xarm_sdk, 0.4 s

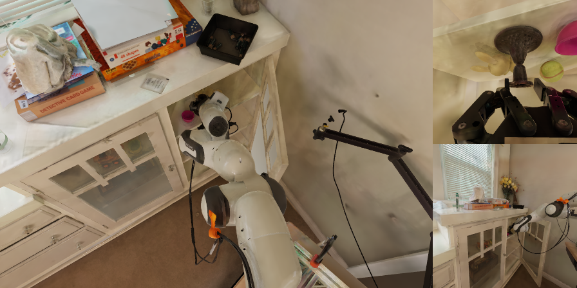R 737 -486 89, 68 -42 -60, 52 85 0, 47. Camera 176 13 1138, 31 -32 -90, -72 -69 0
arm.set_servo_cartesian([736.5, -485.6, 88.8, -179.9, 53.2, 148.6])
arm.set_gripper_position(452)

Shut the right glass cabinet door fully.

arm.set_servo_cartesian([740.8, -480.3, 87.9, -180.2, 53.2, 148.3])
arm.set_gripper_position(676)
